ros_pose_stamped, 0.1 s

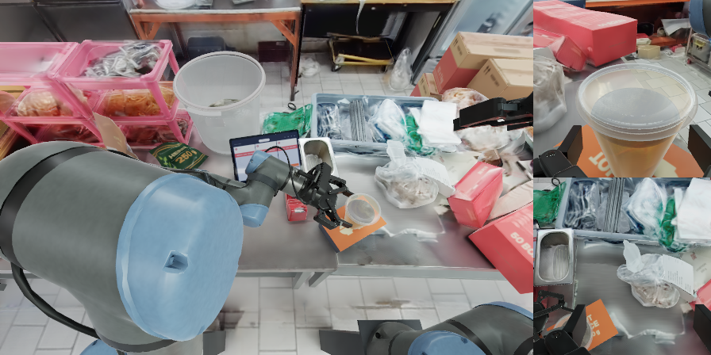R 372 -374 424, 50 -1 -87, -2 -100 0, 88. L 339 -230 121, -32 -88 -34, -94 34 0, 88. Camera 74 6 744, 52 1 -85, -1 -100 -2
right_pose: {position: {x: 0.3720, y: -0.3738, z: 0.4237}, orientation: {x: 0.966, y: -0.010, z: 0.257, w: 0.005}}
right_gripper: {position: 0.0876}
left_pose: {position: {x: 0.3388, y: -0.2295, z: 0.1210}, orientation: {x: 0.471, y: -0.669, z: 0.330, w: 0.471}}
left_gripper: {position: 0.0876}

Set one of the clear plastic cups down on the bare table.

left_pose: {position: {x: 0.3370, y: -0.2345, z: 0.1178}, orientation: {x: 0.470, y: -0.670, z: 0.329, w: 0.471}}
